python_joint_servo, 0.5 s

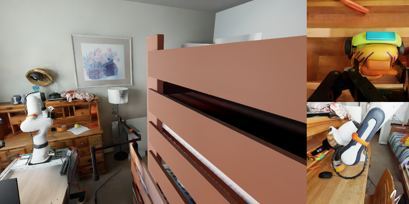R joints 21 34 -10 -118 9 207 1, 757 123 209, 82 6 -58, -7 100 1, 58. Camera -1668 -699 1016, 92 -27 -28, -28 -96 0
arm.servo_j([0.368, 0.601, -0.177, -2.053, 0.154, 3.612, 0.021])
arm.gripper.move(0.058)

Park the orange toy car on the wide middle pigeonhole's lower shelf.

arm.servo_j([0.368, 0.636, -0.182, -1.985, 0.154, 3.564, 0.011])
arm.gripper.move(0.018)
